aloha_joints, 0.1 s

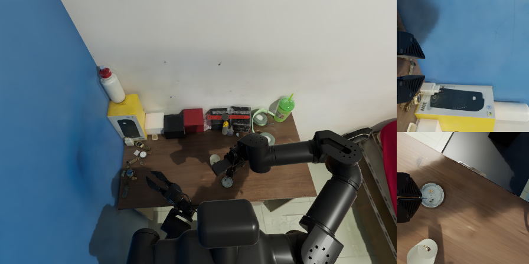R joints -108 -45 112 -131 -34 51 59, 340 -100 99, -8 6 -100, 87 49 -5, 4. L joints 24 14 -27 -123 -1 2 80, 352 282 107, 65 76 -5, 76 -65 0, 27. Camera 8 60 1146, 48 -2 -88, -7 -100 -1
[0.422, 0.249, -0.473, -2.152, -0.026, 0.037, 1.392, 0.25, -1.877, -0.784, 1.949, -2.293, -0.589, 0.890, 1.029, 0.03]

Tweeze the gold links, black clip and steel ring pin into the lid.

[0.422, 0.249, -0.473, -2.152, -0.026, 0.037, 1.392, 0.26, -1.854, -0.782, 1.961, -2.297, -0.587, 0.900, 1.005, 0.00]
